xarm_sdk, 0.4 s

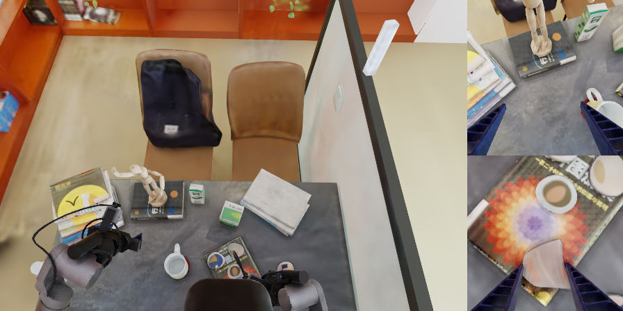R 199 -134 33, 17 44 -88, 93 -37 0, 57. L 348 319 243, 57 -14 -81, -26 -96 -2, 103. Camera 80 -27 1278, 47 -1 -88, 1 -100 1
right.set_servo_cartesian([199.5, -133.5, 33.4, -179.9, -27.9, 68.4])
right.set_gripper_position(472)
left.set_servo_cartesian([347.8, 319.4, 242.8, -178.4, -35.9, -16.3])
left.set_gripper_position(846)

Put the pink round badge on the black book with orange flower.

right.set_servo_cartesian([199.3, -134.0, 32.9, -180.0, -27.7, 68.9])
right.set_gripper_position(405)
left.set_gripper_position(847)
